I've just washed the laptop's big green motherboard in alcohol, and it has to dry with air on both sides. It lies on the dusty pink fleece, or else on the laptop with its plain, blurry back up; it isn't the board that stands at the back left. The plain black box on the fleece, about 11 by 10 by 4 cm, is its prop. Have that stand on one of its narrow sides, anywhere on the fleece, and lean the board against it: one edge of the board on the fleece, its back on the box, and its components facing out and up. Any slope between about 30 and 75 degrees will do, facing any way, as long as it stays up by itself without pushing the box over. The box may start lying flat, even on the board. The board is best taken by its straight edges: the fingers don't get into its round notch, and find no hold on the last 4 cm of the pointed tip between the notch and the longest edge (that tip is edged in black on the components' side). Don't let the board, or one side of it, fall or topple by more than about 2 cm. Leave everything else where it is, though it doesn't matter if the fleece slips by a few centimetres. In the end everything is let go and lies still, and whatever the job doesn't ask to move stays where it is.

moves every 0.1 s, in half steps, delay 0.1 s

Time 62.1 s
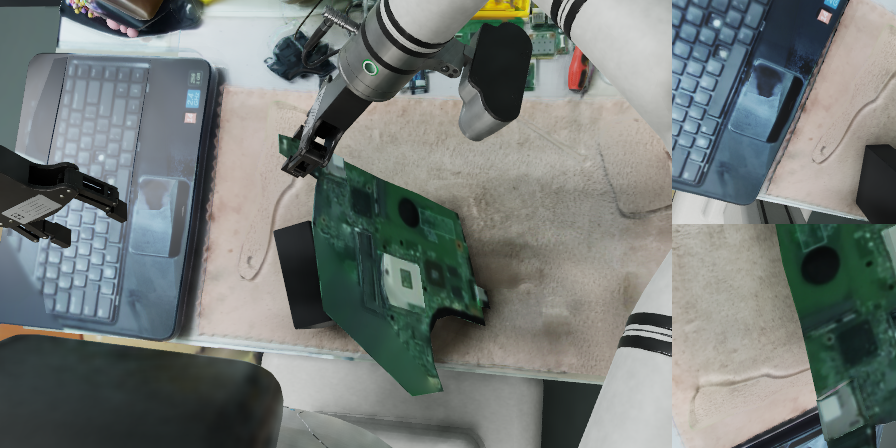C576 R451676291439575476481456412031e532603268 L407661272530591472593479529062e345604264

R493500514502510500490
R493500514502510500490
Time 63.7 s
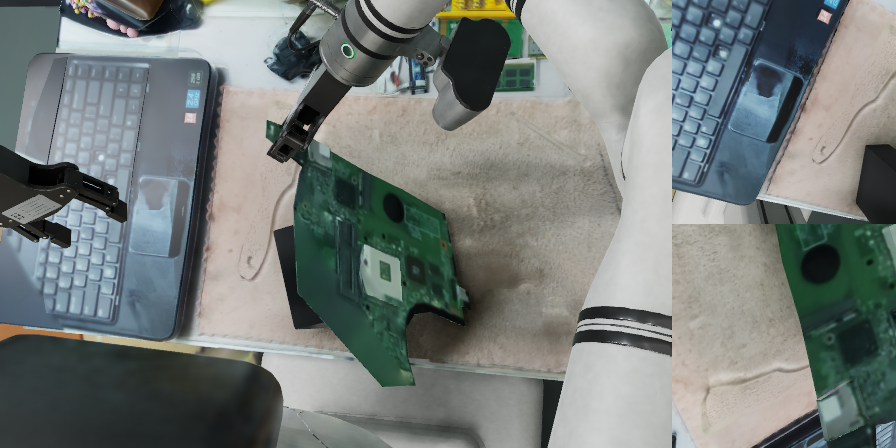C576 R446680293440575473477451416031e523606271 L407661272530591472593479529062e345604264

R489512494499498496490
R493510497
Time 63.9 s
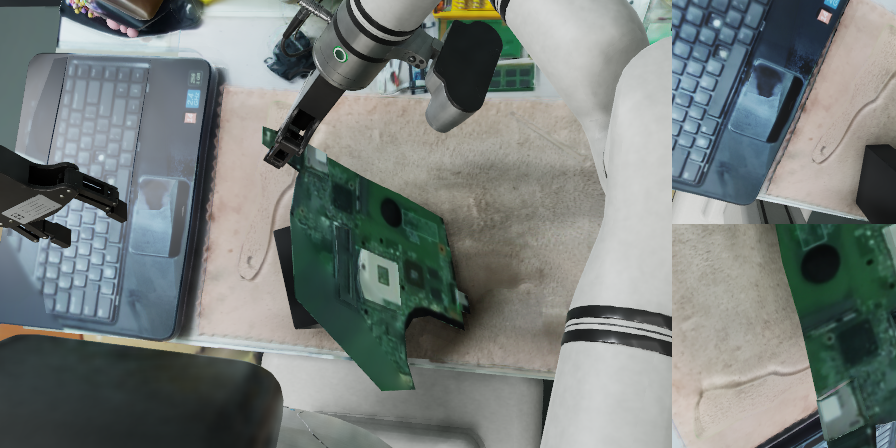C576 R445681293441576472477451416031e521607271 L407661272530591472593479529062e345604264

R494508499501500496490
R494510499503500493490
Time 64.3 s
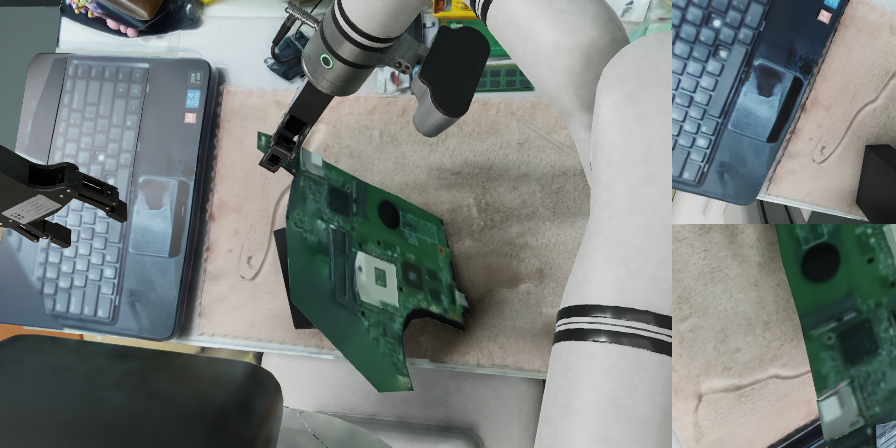C576 R444683292443577472476452416031e520606272 L407661272530591472593479529062e345604264

R496508501501500494490
R494506499503498493490
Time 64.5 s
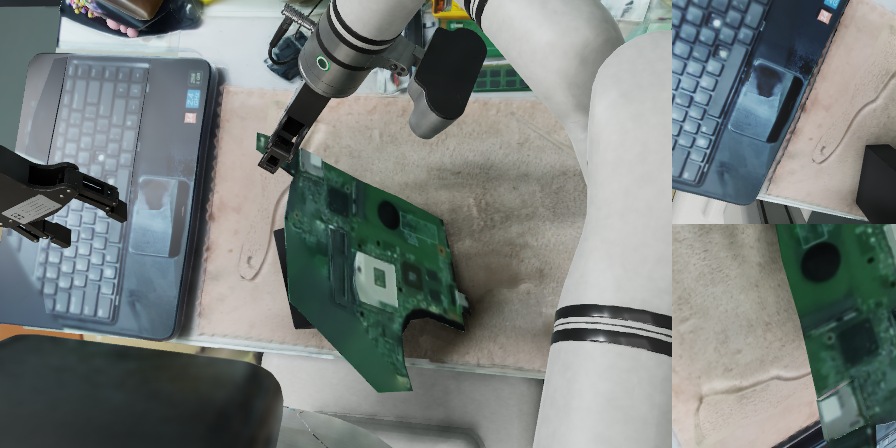C576 R443684292445579472474452416031e519606272 L407661272530591472593479529062e345604264

R494504501
hold
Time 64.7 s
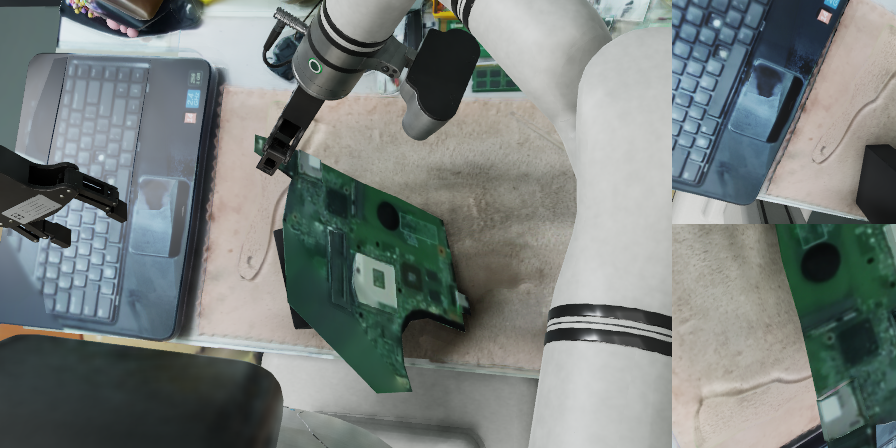C576 R443684292446580473474453416031e518606272 L407661272530591472593479529062e345604264

hold
hold
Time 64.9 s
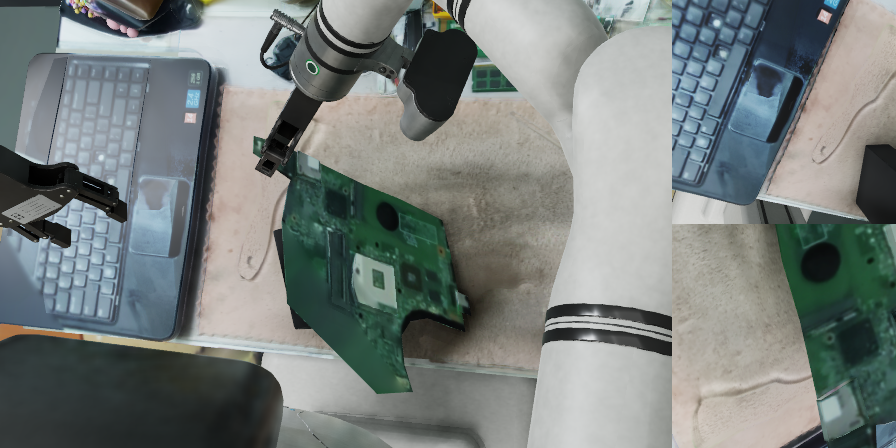C576 R443684292446580473474453415031e518606272 L407661272530591472593479529062e345604264

hold
R500502502500502500521
R500502502500500500521
R500500502500500500517
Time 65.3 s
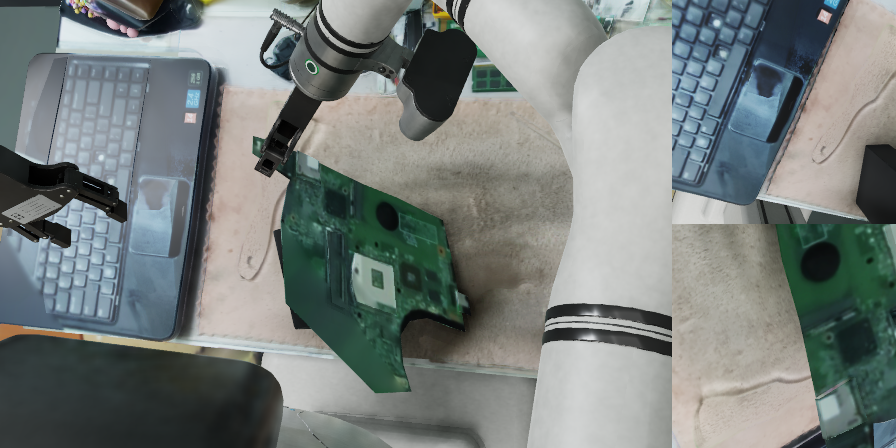C576 R443684292446580473474454415040e518606272 L407661272530591472593479529062e345604264

hold
hold
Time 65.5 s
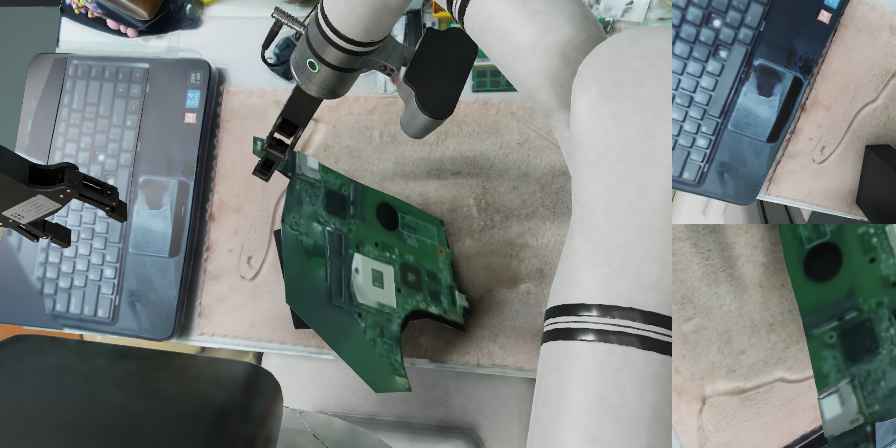C576 R443684292446580473474454415050e518606272 L407661272530591472593479529062e345604264

hold
hold
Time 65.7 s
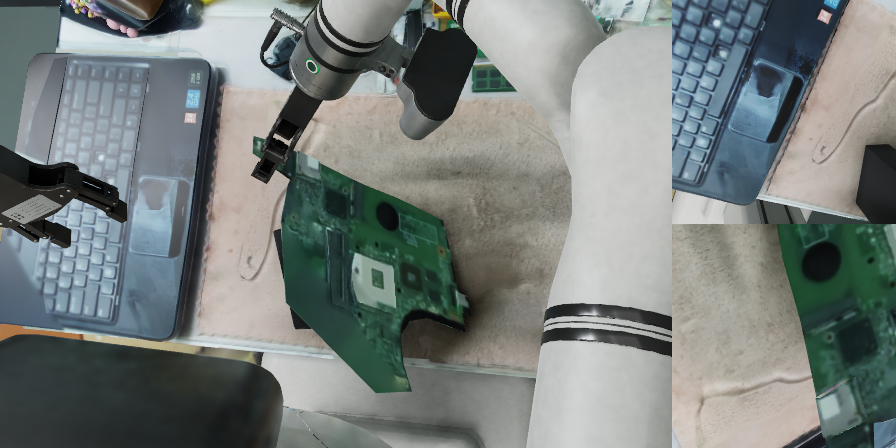C576 R443684292446580473474454415050e518606272 L407661272530591472593479529062e345604264

R507490503
R513480505
R525464513
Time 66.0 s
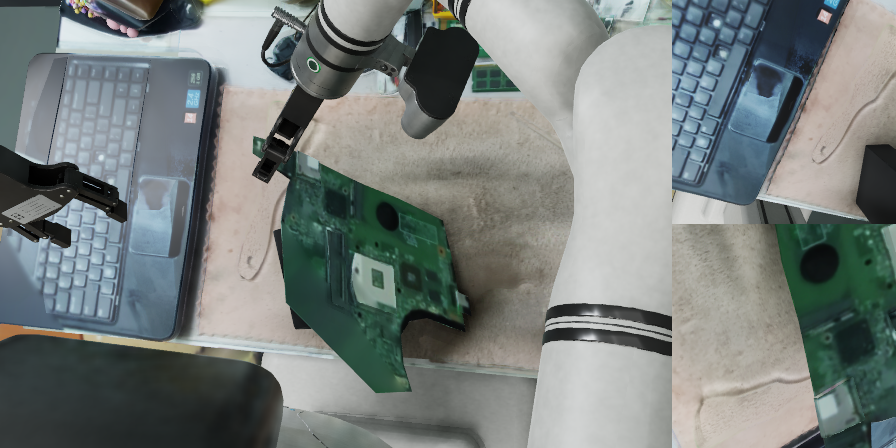C576 R443683292446580473474453415050e518605272 L407661272530591472593479529062e345604264

R533450520
R533436521
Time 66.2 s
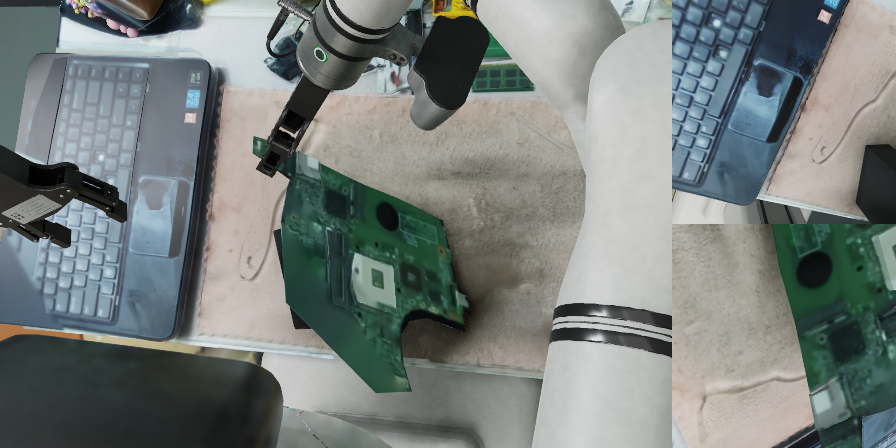C576 R446679293446580472474453416050e520603272 L407661272530591472593479529062e345604264

R528428516
R516456509
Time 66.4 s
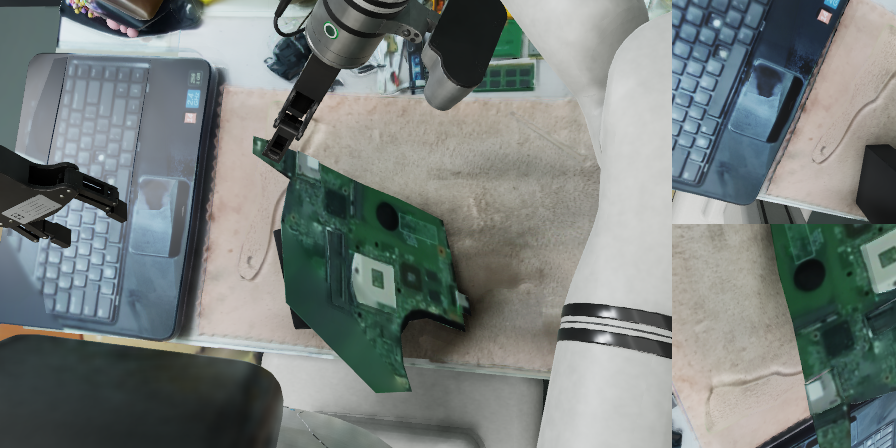C576 R450670295446580472474453416050e521598273 L407661272530591472593479529062e345604264

R505486505
hold
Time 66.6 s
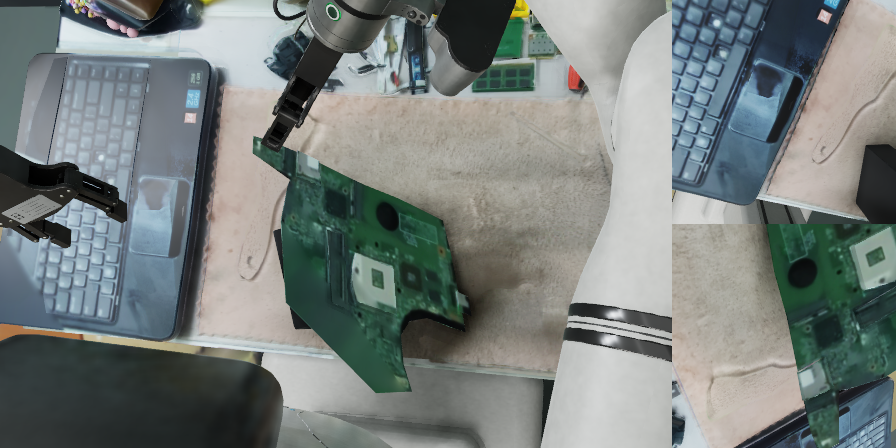C576 R450668296446580473474454415050e522597273 L407661272530591472593479529062e345604264

hold
hold
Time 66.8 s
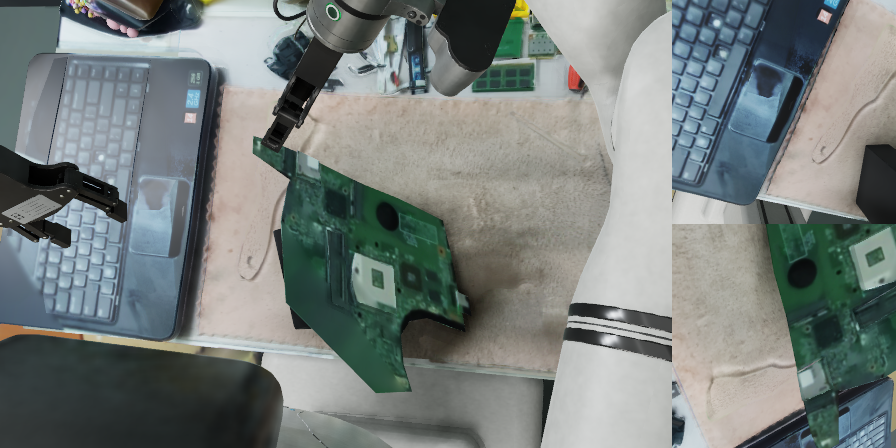C576 R450668296446580473474453415050e522597273 L407661272530591472593479529062e345604264

hold
hold
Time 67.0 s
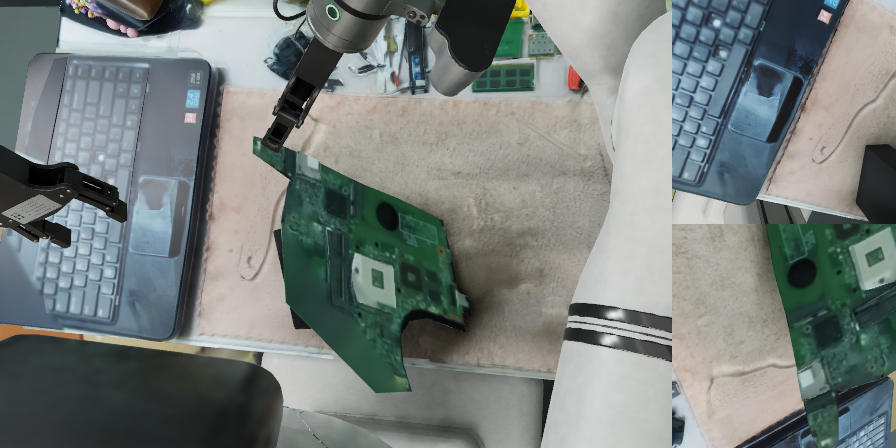C576 R450668296446580473474453415050e522597273 L407661272530591472593479529062e345604264

hold
hold
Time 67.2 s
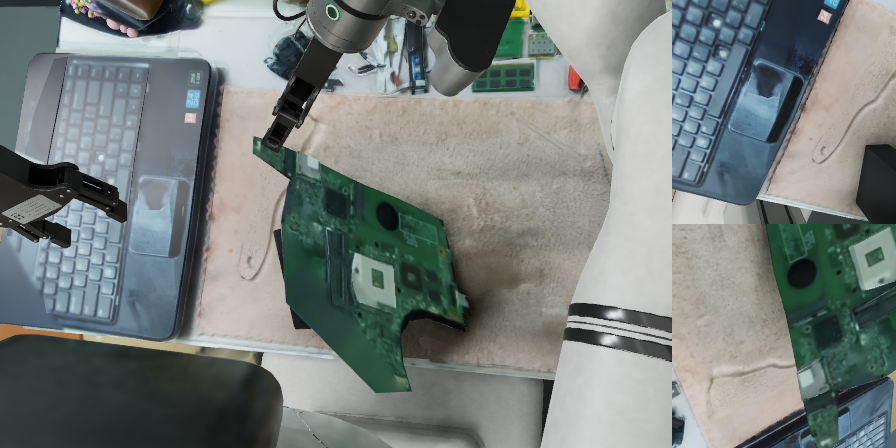C576 R450668296446580473474453415050e522597273 L407661272530591472593479529062e345604264

hold
hold
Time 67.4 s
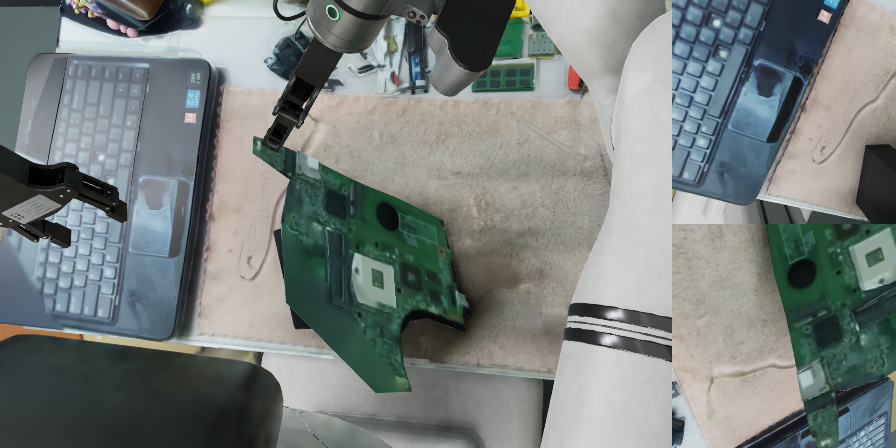C576 R450668296446580473474453415050e522597273 L407661272530591472593479529062e345604264

hold
hold
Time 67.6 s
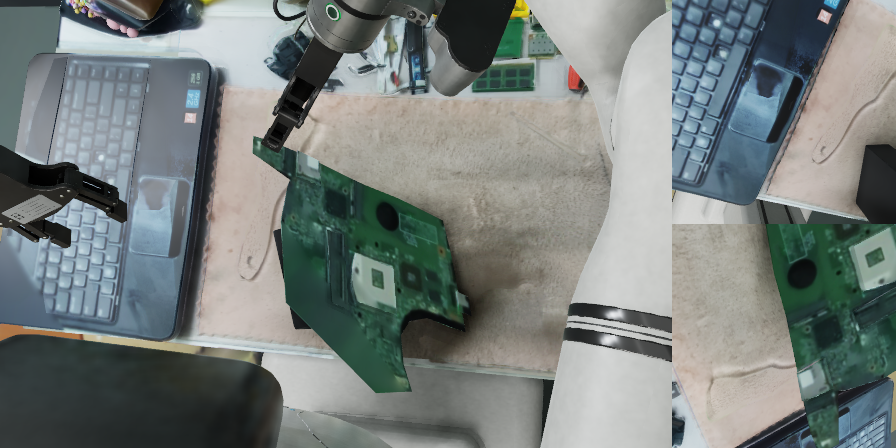C576 R450668296446580473474453415050e522597273 L407661272530591472593479529062e345604264

hold
hold
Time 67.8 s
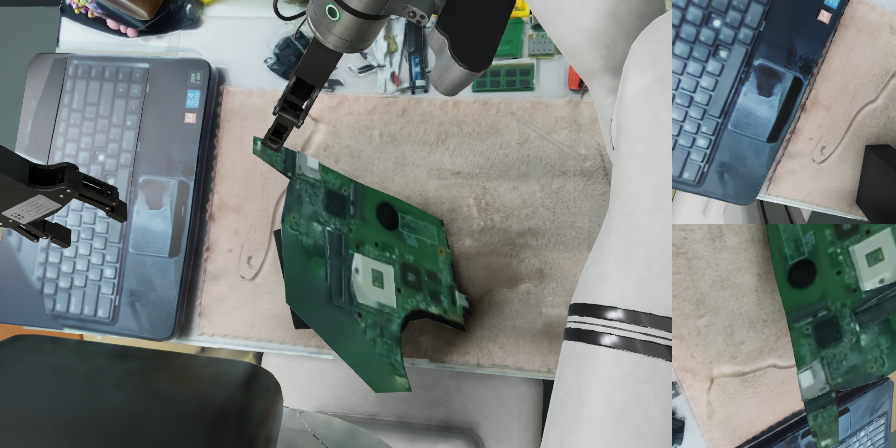C576 R450668296446580473474453415050e522597273 L407661272530591472593479529062e345604264

done
